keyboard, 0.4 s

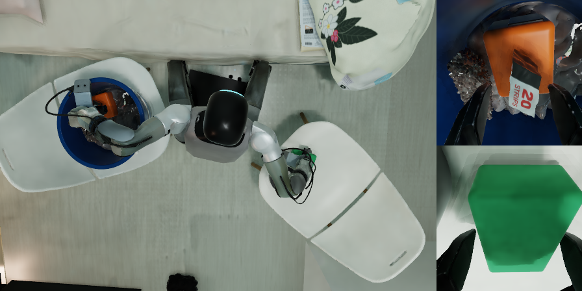R 345 1458 -325, 23 97 -4, 30 -3 95, 78. L -429 1225 -99, -1 100 7, 99 0 11, 54. Camera 1908, -1 98 -18, 100 1 0

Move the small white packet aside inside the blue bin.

R> a1 f1 w2 L> d1 f2 x42
